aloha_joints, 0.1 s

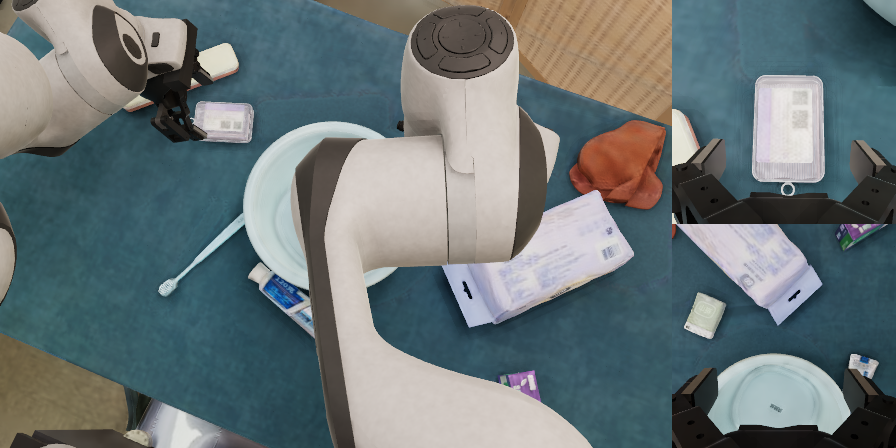R joints 4 -3 15 -122 -8 117 67, 502 -106 290, 1 -14 -99, -100 0 -1, 85. L joints 4 28 5 -118 -46 142 73, 593 289 61, 14 -40 -91, -94 -33 0, 85. Camera 234 -77 1030, 26 11 -96, 38 -93 0
[0.072, 0.493, 0.086, -2.062, -0.806, 2.471, 1.266, 1.00, 0.063, -0.045, 0.261, -2.125, -0.136, 2.035, 1.177, 1.00]

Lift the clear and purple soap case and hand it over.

[0.074, 0.499, 0.084, -2.056, -0.806, 2.463, 1.267, 1.00, 0.063, -0.045, 0.261, -2.125, -0.136, 2.035, 1.177, 1.00]
